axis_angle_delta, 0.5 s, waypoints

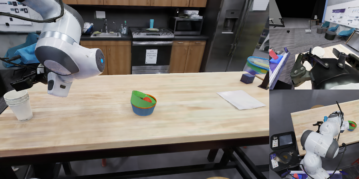R 416 3 193, 13 94 -32, 99 -13 4, 88. Camera -65 -459 459, 87 8 -49, 11 -99 2

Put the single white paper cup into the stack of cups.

done
